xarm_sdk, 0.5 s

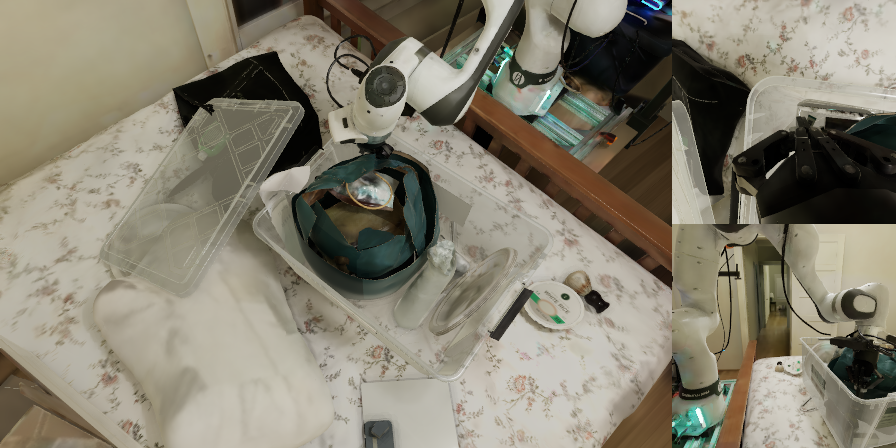R 515 -104 208, -17 -26 -95, -29 93 -21, 0. Camera 1008 339 1123, -30 -33 -89, -74 67 0
arm.set_servo_cartesian([514.9, -103.7, 208.1, -167.7, -13.7, -165.6])
arm.set_gripper_position(4)

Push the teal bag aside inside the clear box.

arm.set_servo_cartesian([546.7, -69.7, 174.3, -171.7, -14.5, -162.9])
arm.set_gripper_position(0)
